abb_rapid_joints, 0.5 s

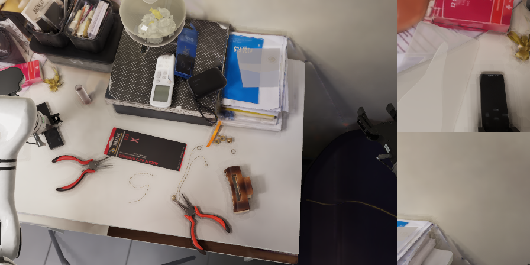R joints 10 117 -54 -84 -110 -52 120, 523 -319 125, 92 26 -29, 27 -96 -1, 62. L joints -34 -94 72 72 157 93 -210, 429 445 23, 28 20 -94, 57 -82 -1, 33. Camera 121 27 889, 37 5 -93, 13 -99 0
T_ROB_R: MoveAbsJ [10.3,117.5,-53.6,-84.0,-110.4,-51.8,119.8], vmax, fine, tool0;
T_ROB_R: g_MoveTo 62.0;
T_ROB_L: MoveAbsJ [-34.0,-93.7,71.7,72.2,157.3,93.4,-209.7], vmax, fine, tool0;
T_ROB_L: g_MoveTo 32.7;

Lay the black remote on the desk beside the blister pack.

T_ROB_L: MoveAbsJ [-33.8,-93.7,71.7,72.2,157.3,93.4,-209.8], vmax, fine, tool0;
T_ROB_L: g_MoveTo 45.8;
